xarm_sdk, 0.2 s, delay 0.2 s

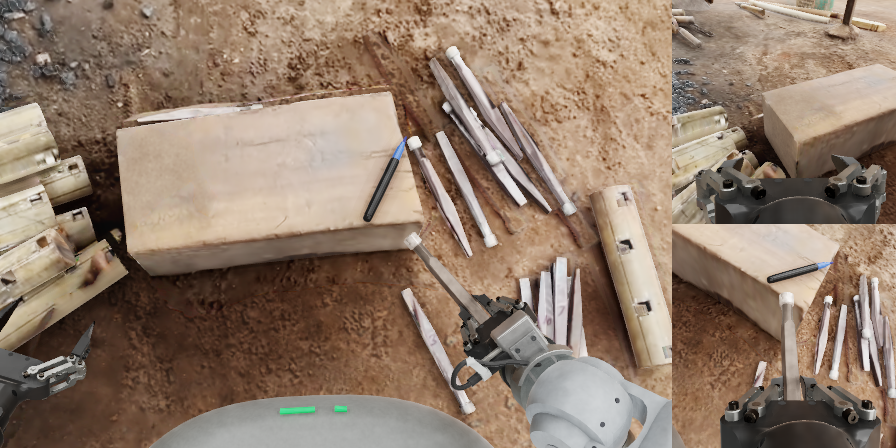R 328 -185 198, 51 21 -83, 61 -77 18, 18. L 300 328 248, 79 -22 -57, -27 -96 0, 97. Camera 128 -17 1258, 28 0 -96, 1 -100 0
right.set_servo_cartesian([327.8, -185.4, 198.1, 168.1, -31.7, 44.6])
right.set_gripper_position(159)
left.set_servo_cartesian([300.2, 327.8, 248.4, 179.9, -55.2, -15.4])
left.set_gripper_position(850)

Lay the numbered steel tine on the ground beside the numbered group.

right.set_servo_cartesian([307.5, -221.1, 153.0, 169.3, -29.4, 31.2])
right.set_gripper_position(0)
